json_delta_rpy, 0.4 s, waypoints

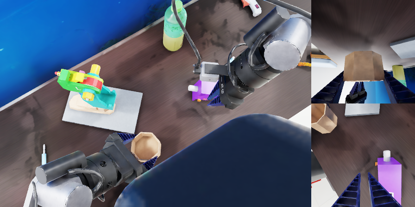R 267 -251 93, 11 50 -86, 80 -55 -22, 18. L 253 -32 74, 6 -68 -73, 99 15 -6, 75. Camera 136 6 878, 25 -15 -96, -52 -85 0

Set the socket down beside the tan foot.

{"right": {"position": {"x": -0.1, "y": 0.0, "z": 0.0}, "grip": 0.19}, "left": {"position": {"x": -2.5, "y": -3.6, "z": -15.1}, "rotation": {"roll": 4.1, "pitch": -2.8, "yaw": -6.6}, "grip": 0.33}}
